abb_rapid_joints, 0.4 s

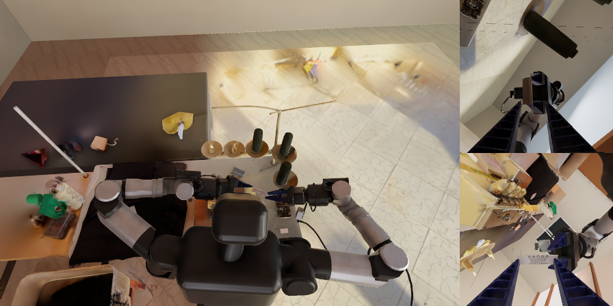R joints 13 -90 -17 -120 -159 59 49, 276 -152 353, 5 92 -38, -70 30 65, 48. L joints -92 82 -81 -138 143 3 14, 289 -70 373, 18 -93 -32, 62 -14 77, 35. Camera -164 -14 1313, 56 3 -83, 4 -100 -1
T_ROB_R: MoveAbsJ [13.0,-90.3,-17.3,-120.0,-159.0,59.4,49.0], vmax, fine, tool0;
T_ROB_R: g_MoveTo 48.0;
T_ROB_L: MoveAbsJ [-91.8,82.0,-81.3,-137.6,143.2,3.3,14.2], vmax, fine, tool0;
T_ROB_L: g_MoveTo 35.3;

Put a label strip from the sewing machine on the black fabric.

T_ROB_R: g_MoveTo 4.4;
T_ROB_L: MoveAbsJ [-97.3,77.0,-87.4,-135.8,142.8,-1.0,13.5], vmax, fine, tool0;
T_ROB_L: g_MoveTo 35.7;
